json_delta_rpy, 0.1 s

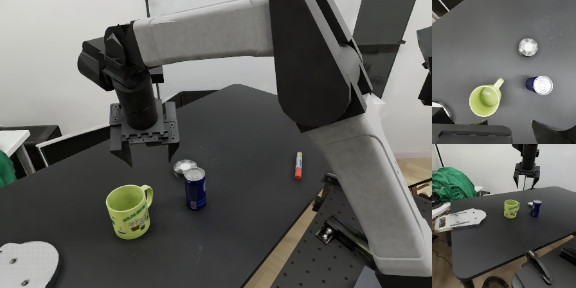R 471 66 205, 36 -28 -89, -61 -79 1, 74. Camera 72 304 540, 56 -62 -55, -74 -67 0

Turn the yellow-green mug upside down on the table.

{"arm": {"position": {"x": 5.4, "y": 0.6, "z": -4.5}, "rotation": {"roll": 0.7, "pitch": 0.3, "yaw": -1.7}}}
